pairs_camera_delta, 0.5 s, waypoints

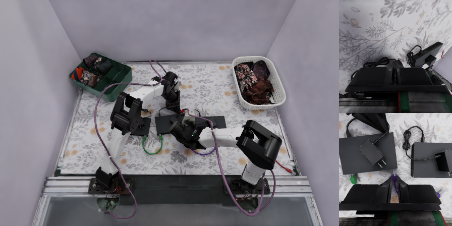R 84 107 1016, -1 -24 97, 100 -5 0, 12. L 54 -9 1094, 50 40 77, 86 -12 -49, 0. Camera 950, -2 -52 -85

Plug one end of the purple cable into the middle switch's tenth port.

R: position x=-6 y=+2 z=-2 rotation rx=-0.6 ry=-1.6 rz=-0.6 grip=-12 | L: position x=+3 y=+3 z=+0 rotation rx=-2.0 ry=+0.8 rz=+0.7
